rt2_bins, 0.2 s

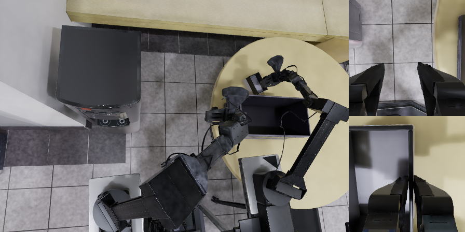R 502 -507 61, 25 9 -96, 35 -94 0, 4. L 304 -116 290, 45 -5 -89, -8 -100 2, 36. Camera 164 201 1048, 17 -19 -97, -9 -98 17

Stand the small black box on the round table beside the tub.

0 128 128 123 128 128 128 255 128 128 128 128 128 128 140
